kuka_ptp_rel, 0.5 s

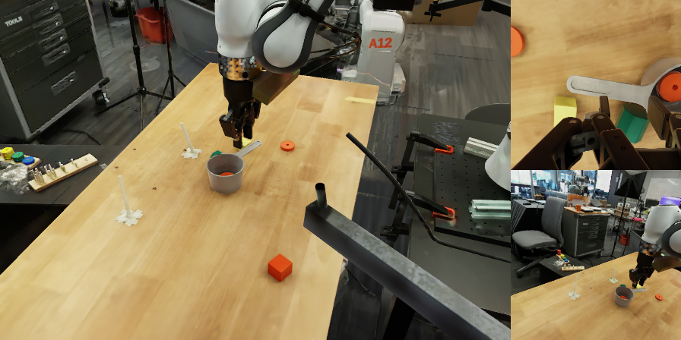R joints 0 33 6 -117 -10 149 24, 586 69 93, 0 -2 -100, 18 98 -2, 41. Camera 280 808 639, 27 -73 -62, -94 -35 0

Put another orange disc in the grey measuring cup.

PTP_REL {A1 -8.58, A2 -1.20, A3 -1.23, A4 -7.39, A5 0.31, A6 6.21, A7 -9.65}
GRIP(41.9)
